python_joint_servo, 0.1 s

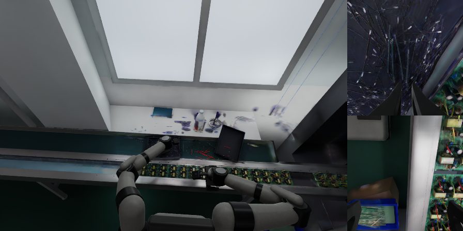R joints -55 73 -75 -142 -6 57 -57, 306 -171 128, 1 2 -100, 100 2 1, 89. L joints -47 17 -54 -73 -17 66 -65, 521 118 38, 0 0 -100, -89 -45 0, 11. Camera -91 16 1161, 65 4 -76, 6 -100 1
right.servo_j([-0.956, 1.269, -1.302, -2.475, -0.102, 1.001, -0.992])
right.gripper.move(0.089)
left.servo_j([-0.817, 0.289, -0.937, -1.280, -0.291, 1.146, -1.138])
left.gripper.move(0.011)

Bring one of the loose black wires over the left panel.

left.servo_j([-0.811, 0.297, -0.936, -1.288, -0.289, 1.143, -1.139])
left.gripper.move(0.010)
